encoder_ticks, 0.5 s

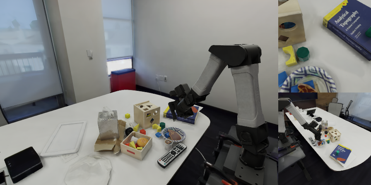R joints -22 109 43 20 15 7, 350 -184 141, 52 -49 -70, -60 -79 10, 68. Camera 42 539 602, 61 -71 -36, -76 -65 -2
1796,3285,2536,2272,2217,2125,68

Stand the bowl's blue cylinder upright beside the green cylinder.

1803,3293,2503,2273,2075,2051,68
